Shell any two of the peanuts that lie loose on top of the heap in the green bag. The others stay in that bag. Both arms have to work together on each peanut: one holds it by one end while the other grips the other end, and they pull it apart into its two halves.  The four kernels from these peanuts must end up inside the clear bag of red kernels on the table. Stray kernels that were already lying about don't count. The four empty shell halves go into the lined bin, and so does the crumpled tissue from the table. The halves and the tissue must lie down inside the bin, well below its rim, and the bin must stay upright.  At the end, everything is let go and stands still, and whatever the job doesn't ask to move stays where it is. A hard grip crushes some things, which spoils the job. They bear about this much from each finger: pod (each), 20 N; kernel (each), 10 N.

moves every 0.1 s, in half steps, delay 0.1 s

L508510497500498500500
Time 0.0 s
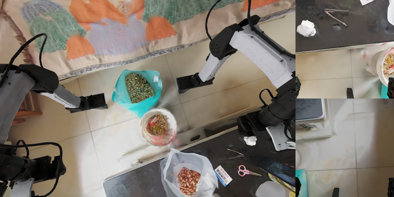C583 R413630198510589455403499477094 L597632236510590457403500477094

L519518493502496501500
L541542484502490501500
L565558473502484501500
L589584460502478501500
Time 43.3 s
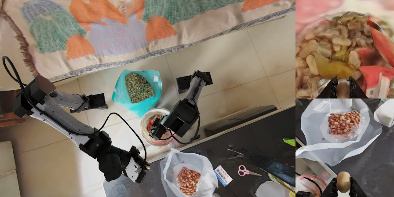C583 R500655195579546459454500411015 L517761228484597483418497557015

R500504500 L518514504499498493500
R500504500 L521510507500498491516
L522510510502498490516
R500504500 L525512514503498488510
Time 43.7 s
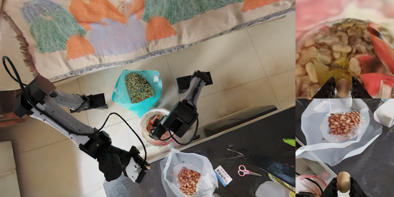C583 R500655195579546459454500411015 L517762227482596480418497557025

R500504500 L525512514503498488500
R500504500 L522510515505500489500
L520508514504500491500
L516506514505500494500
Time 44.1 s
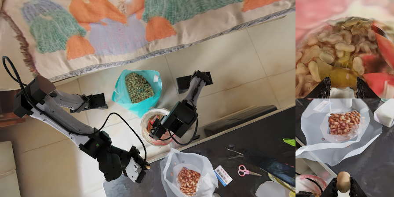C583 R500655195579546459454500411015 L518762227485597479418499557030

L512506512504500495500
L509504513
L507504512
L507502510
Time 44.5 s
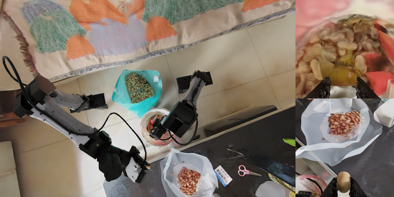C583 R500655195579546459454500411015 L519763227486597480418500557030

L506502507
L503502504
hold
hold
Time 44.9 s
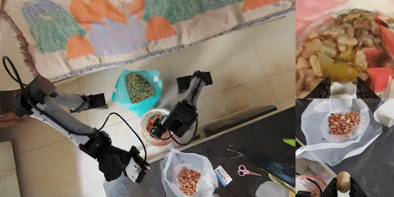C583 R500655195579546459454500411015 L519763229487597481418500557030

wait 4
L499488502
L501476503
L502444505
L498410499
L492358489493500506500
L490326484492500507500
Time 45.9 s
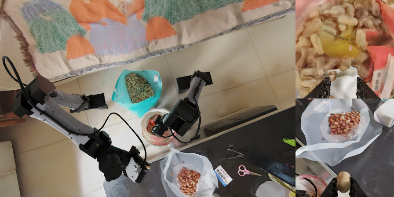C583 R500655195579546459454500411015 L523758233489598484418500557030

L495306496493500506500
L502302510
R502508505502500505500 L503314537505508498500
R505514513506500511500 L502330558509514495500
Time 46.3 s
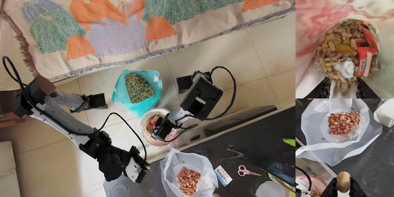C583 R500655195579546459454500411015 L521728230485596477418501557030

R510530531511498525500 L487358593512528493500
R517540550516496536500 L471372610511538492500
R528552573522494552500 L451400634507552494500
R527566588528492564500 L441422651505562498500
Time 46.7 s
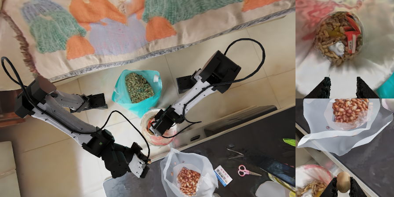C583 R502660200573558464455501411015 L518708243486597483427501569030

R524588600533494577500 L430452664503568504500
R512606607535496585500 L430474673502570505500
R498626598535500580500 L433506663502562510500
R485636588532502574500 L430522646500554513500
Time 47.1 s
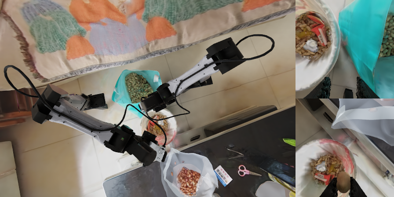C583 R511672216552582479463500407015 L506702269483598490459502591030

R477652564523504559500 L433546616500540518500
R481656546516504545500 L423566594499530522500
R488666525509504528500 L431586567499514522500
R491680514504504515500 L433592548500504524500
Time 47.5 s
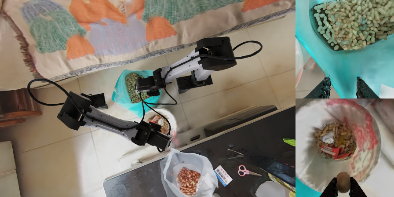C583 R510696226526596491464501407015 L502713290483599496486501599030

R502690501499504506500 L435578530499496526500
R516688494 L434564518498492528500
R535676487494502493500 L436536510498492528500
R542668486495502491500 L440518505499492526500
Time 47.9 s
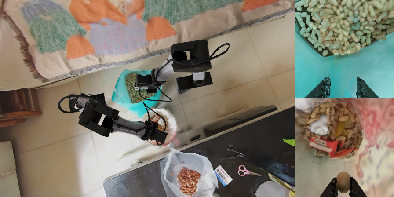C583 R507727227517598494464500407015 L500730296483599498489500599030

R541650488495502491500 L449500501498492523500
R546632486494502489500 L458492500498494519500
R551596486494502489500 L465488499499494517500
R545574488494502489500 L471488500499494513500
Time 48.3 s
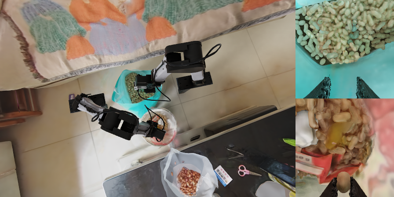C583 R509754227517598494463500407015 L497732297478598497488500599030

R534548494495502491500 L474490499499494513500
R521534499496502494500 L476490500499496511500
R513520501 L478490499499496511500
R513512501 L485492500499498506500
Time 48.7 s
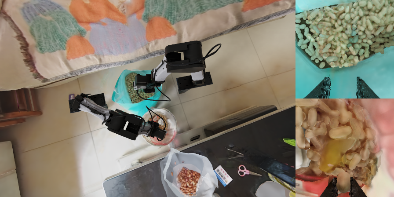C583 R512762225521597492463500407015 L495732297475597497487500599030

R510508502500500500516 L489494499
R507508503499500502516 L494496499
R505510504499500502510 L496496500
R499512506 L496496500
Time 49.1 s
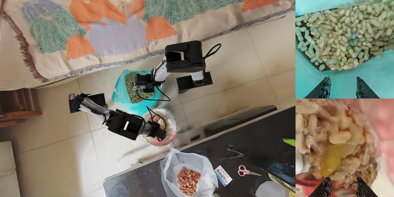C583 R514762225523597491463500407030 L494732297474596496486500599030

R497510505 L496496500
R498506504 L496496500
L496496500
L496496500
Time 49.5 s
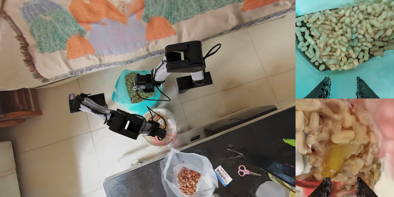C583 R514763226522597491463500407030 L494732297474596496486500599030

L496496500
R496502500 L497496501
R495500502 L496496500
R496500503 L498496499
R496500503 L496496498
R495500502 L496496498
R495502502 L498498499
R497500501
